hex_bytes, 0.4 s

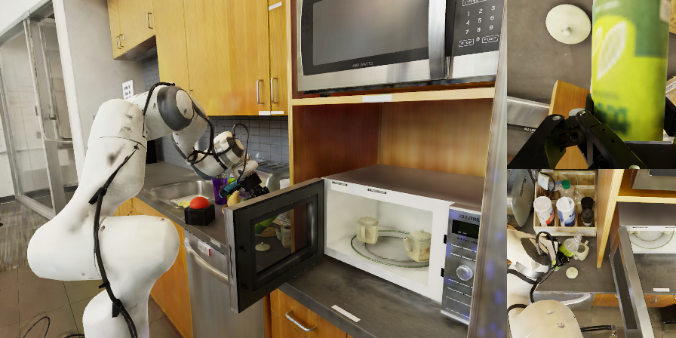R 48 389 1134, 51 83 -22, 40 1 92, 61. Camera 504, -1 19 98, 100 4 0

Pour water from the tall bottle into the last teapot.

7FF8047FE800800800BFA
